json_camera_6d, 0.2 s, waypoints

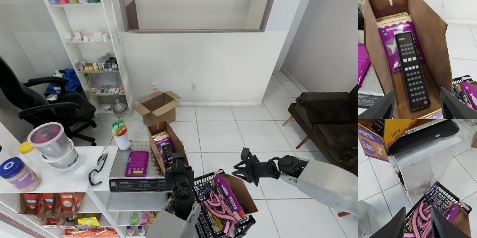R 240 219 748, -68 24 70, 47 -60 65, 29. L -6 201 714, -11 -21 97, 99 -7 10, 51. Base. Camera 852, 0 -74 -67
{"right": {"position": [0.240, 0.219, 0.748], "rotation": [-0.571, -0.767, -0.294, 0.465, -0.596, 0.654], "gripper": 0.029}, "left": {"position": [-0.006, 0.201, 0.714], "rotation": [-0.049, -0.974, -0.219, 0.993, -0.072, 0.096], "gripper": 0.051}, "base": [0.000, 0.000, 0.000]}

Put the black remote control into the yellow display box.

{"done": true}
